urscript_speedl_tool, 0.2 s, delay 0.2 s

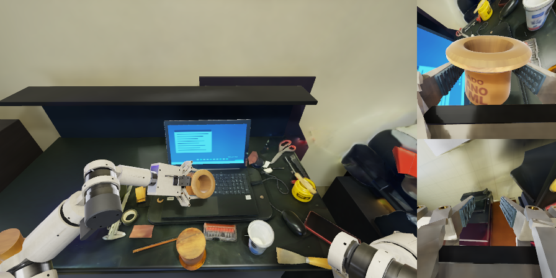R 340 589 55, 42 89 -19, 26 8 96, 44. L -27 490 381, 64 65 41, -3 55 -83, 72. Base. Camera 676, 0 62 79, 100 0 0

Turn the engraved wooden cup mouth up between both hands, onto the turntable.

speedl(in_tool([-0.004, 0.001, 0.001, -0.01, -0.01, -0.01]), a=5) # right
rq_move(106) # right
speedl(in_tool([0.000, 0.000, 0.000, 0.00, 0.00, 0.00]), a=5) # left
rq_move(153) # left
set_base([0.000, 0.000, 0.00])
